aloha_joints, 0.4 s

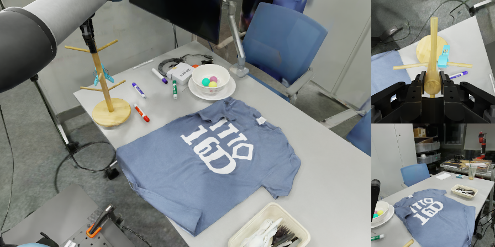R joints -146 -62 69 -96 -90 247, 499 491 356, 0 -1 -100, 55 83 -1, 22. Camera 104 -292 874, 49 44 -75, 67 -74 0
[-2.554, -1.084, 1.201, -1.684, -1.578, 4.317, 0.26]

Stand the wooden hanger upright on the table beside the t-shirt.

[-2.548, -1.076, 1.214, -1.705, -1.577, 4.323, 0.00]
